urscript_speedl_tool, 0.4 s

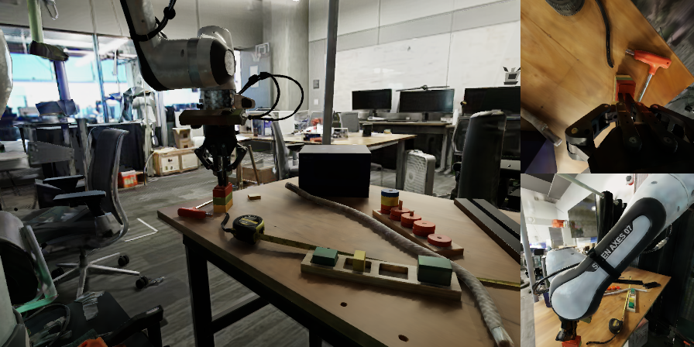R -96 183 765, 1 100 1, -99 1 17, 4. Camera 257, -1 21 98, 100 3 0

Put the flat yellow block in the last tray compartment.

speedl(in_tool([-0.056, -0.031, -0.062, 0.00, 0.02, 0.67]), a=5)
rq_move(107)
